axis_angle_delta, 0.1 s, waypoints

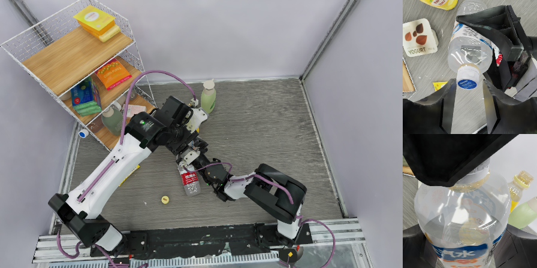R 347 47 159, 80 59 12, 48 -75 46, 56. L 302 68 246, 37 -28 -89, -78 -62 -13, 37. Camera -1 3 922, 44 -2 -90, -5 -100 0

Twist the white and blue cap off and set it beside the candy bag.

right position: 0.0 0.1 0.1; rotation: -0.52 0.22 0.83 0.4; gripper: 1.6
left position: 0.4 -0.1 -0.3; rotation: -0.09 -0.83 0.56 1.3; gripper: 3.7
